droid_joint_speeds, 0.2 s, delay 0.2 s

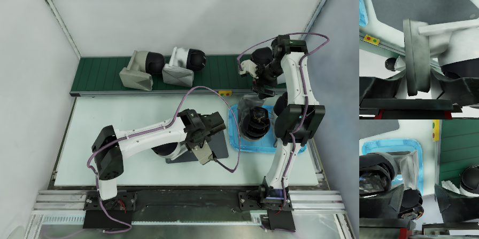R joints -4 119 125 -88 -20 -88, 416 -308 197, 16 33 -93, 99 -10 13, 76. L joints -66 108 96 -68 -23 85, 248 -6 167, 42 1 -91, -48 85 -21, 42. Camera -175 8 951, 51 2 -86, 1 -100 -2

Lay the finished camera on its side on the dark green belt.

[0.00, 0.00, 0.00, 0.00, 0.00, 0.00, 0.12, 0.00, -0.01, -0.03, 0.02, 0.00, 0.01, 1.00]
